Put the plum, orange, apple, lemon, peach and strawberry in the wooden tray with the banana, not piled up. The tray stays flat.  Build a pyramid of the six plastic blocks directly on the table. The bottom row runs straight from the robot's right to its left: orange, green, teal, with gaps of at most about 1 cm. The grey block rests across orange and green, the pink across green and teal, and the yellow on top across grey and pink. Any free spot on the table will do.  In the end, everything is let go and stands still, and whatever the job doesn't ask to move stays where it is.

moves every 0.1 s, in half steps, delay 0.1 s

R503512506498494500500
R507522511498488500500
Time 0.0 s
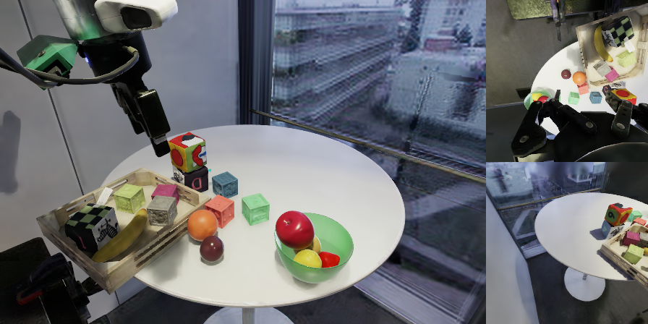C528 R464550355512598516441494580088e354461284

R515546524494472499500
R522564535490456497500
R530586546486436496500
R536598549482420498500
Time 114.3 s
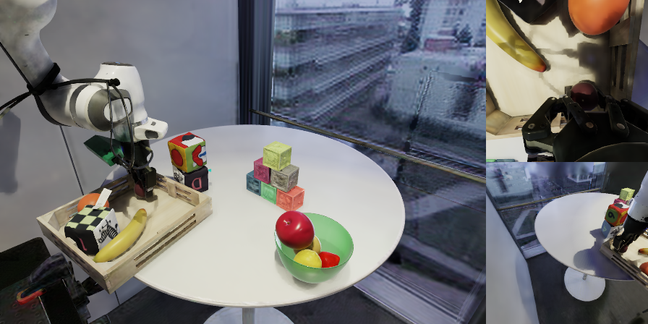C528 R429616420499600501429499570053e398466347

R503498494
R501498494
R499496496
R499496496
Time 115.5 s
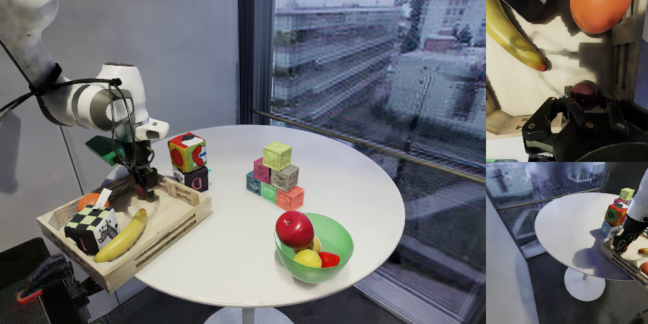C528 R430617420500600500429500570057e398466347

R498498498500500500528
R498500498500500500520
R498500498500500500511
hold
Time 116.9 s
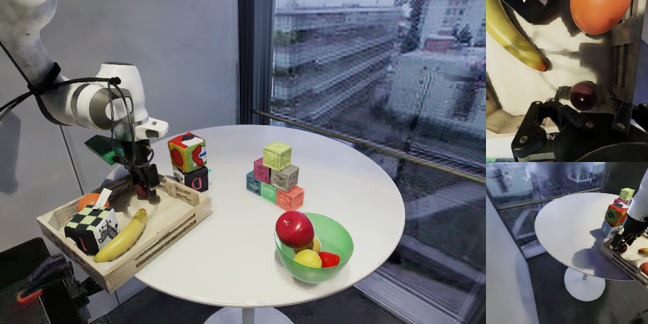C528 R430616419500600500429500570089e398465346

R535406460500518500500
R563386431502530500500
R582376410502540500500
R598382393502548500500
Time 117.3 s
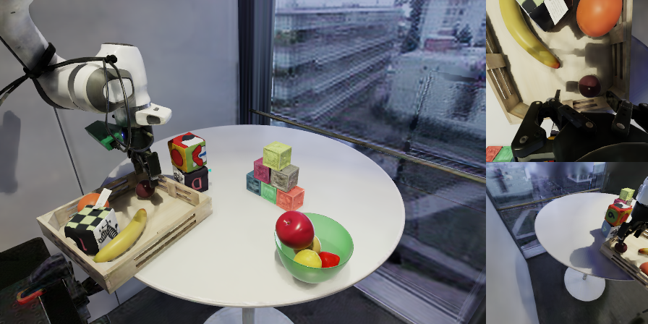C528 R436604414501600499435501576089e395461337

R603394388504554502500
R612412393504558502500
R619426400504560502500
R628442411502562502500
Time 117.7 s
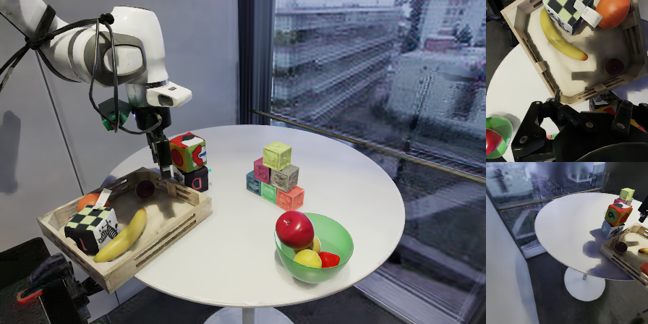C528 R453587398501600499459501591089e391455322

R639452421502562500500
R650462430500564500500
R659470435500564500500
R669482439500562502500
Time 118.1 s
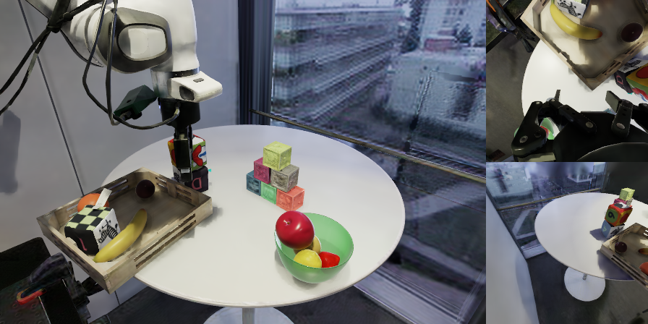C528 R472579383501600500491500600089e392455316

R677492440498560502500
R681502442500558504500
R684508445500554504500
R676514450500546504500
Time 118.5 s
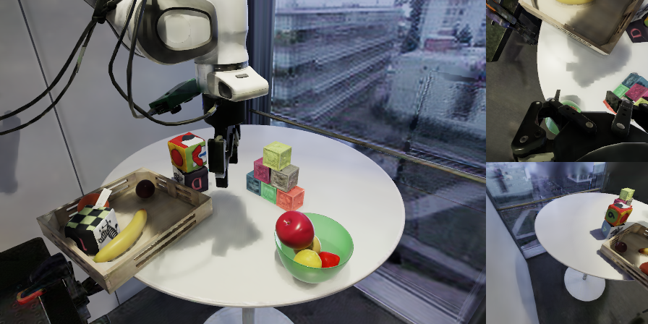C528 R495575370501600500521499598089e399457319

R669518453500540504500
R648522464500530504500
R629524472500522502500
R600526486500512502500
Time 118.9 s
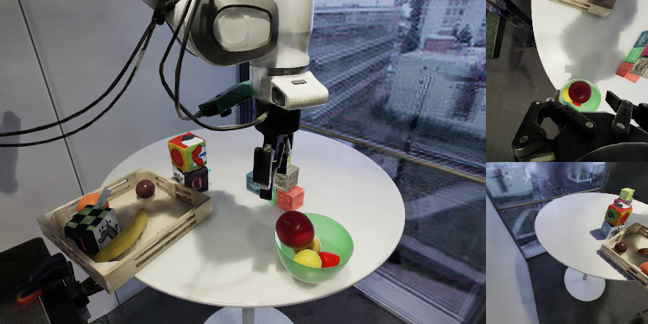C528 R516575360501600500541500591089e410461324

R577528496502506502500
R552524504
R537520509
R527514511
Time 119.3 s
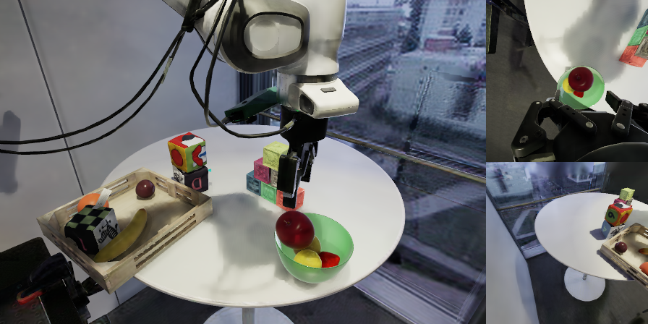C528 R524577357501600499545501589089e417465327

R523512511
R521512511
R519512510
R517514508
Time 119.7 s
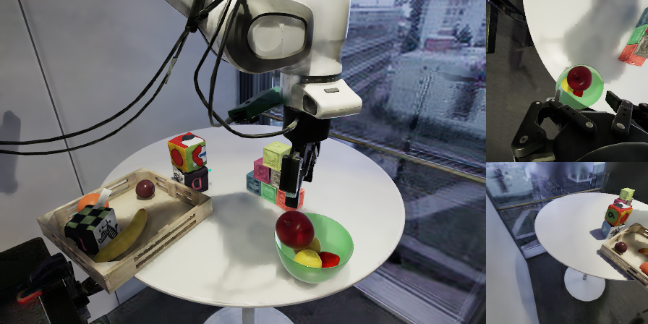C528 R525577357501600499546500589089e418465328

R513512506
R508508503
R504502502
R500496504
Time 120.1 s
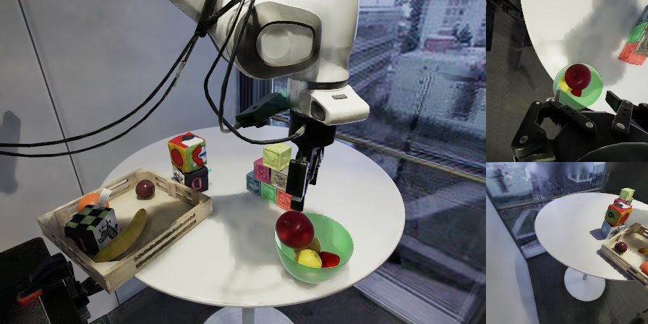C528 R528579358500600500545500590089e420467329

R496494503
R496496501
R494496499
R494498497
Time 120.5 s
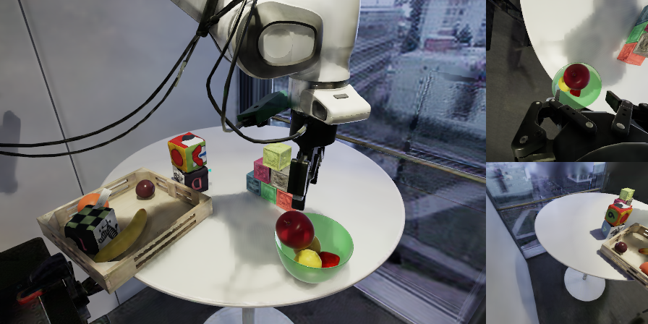C528 R528579359500600500544500590089e420467329

R494498497
R494498499
R494498499
R494498499
R494498499
R494498497
R494500497
R496500498
hold
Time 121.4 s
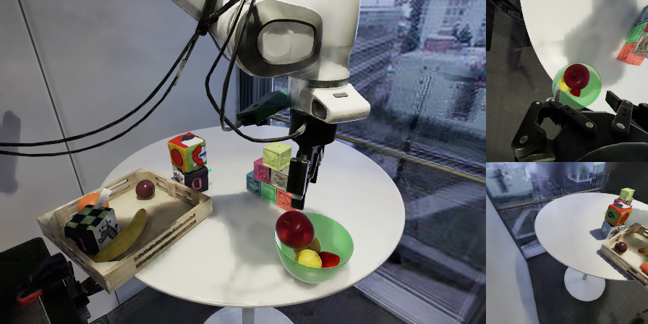C528 R528579358500600500544500590089e420467329

hold
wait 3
R500516502498502502500
R496532501496506503500
R494562503491512507500
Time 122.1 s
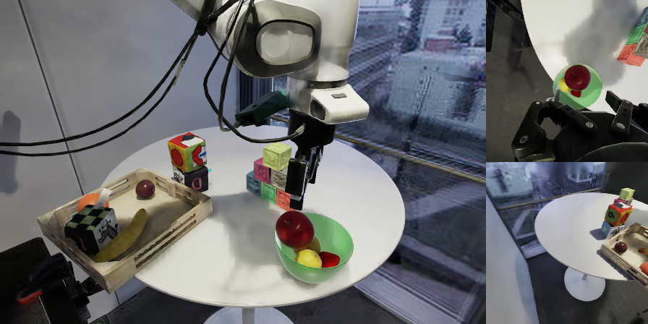C528 R527579358499600500544500590089e420467329

R493588505488518513500
R495600505486522512500
R499602506484522514500
R509586507487518510500
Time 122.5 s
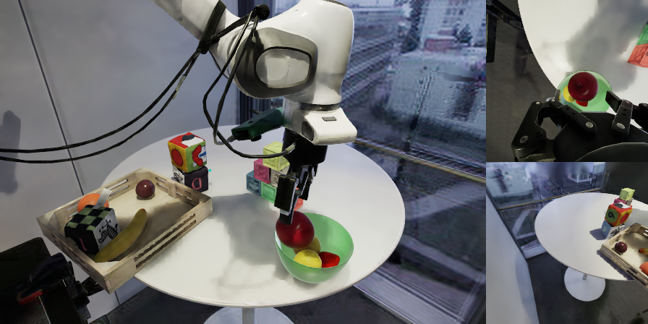C528 R523589358493600497551506586089e423470332

R515572510489514507500
R519552510494508503500
R517538510496506501500
R519524510
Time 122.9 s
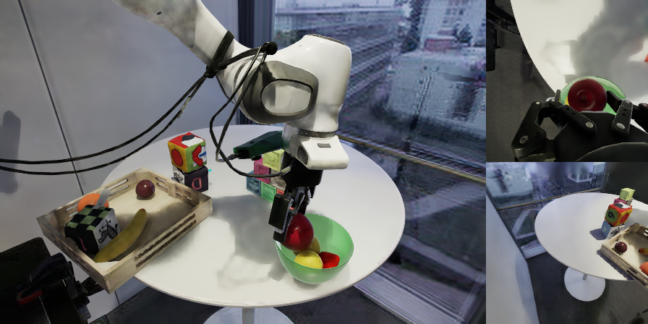C528 R521599357489599493556512582089e427474335

R521514511
R521510511
R521508511
R521510511
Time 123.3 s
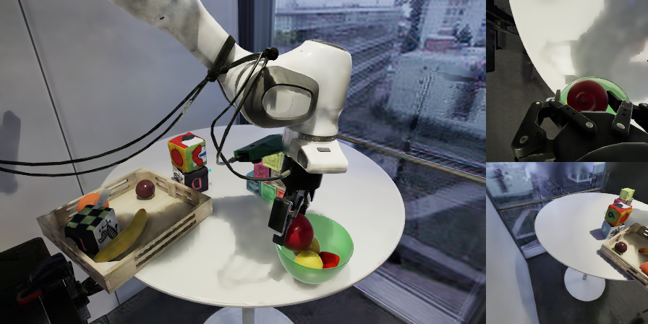C528 R521601357488599492556513582089e428475336

R517510508
R513508506
R508506501
R504500499
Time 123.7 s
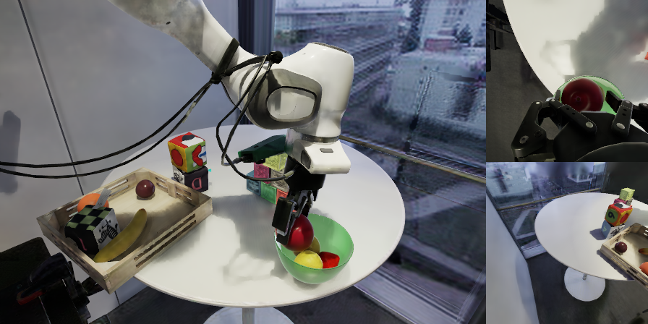C528 R524602359489599492557513581089e430477337

R500496496
R497494496
R494496497
R494496497
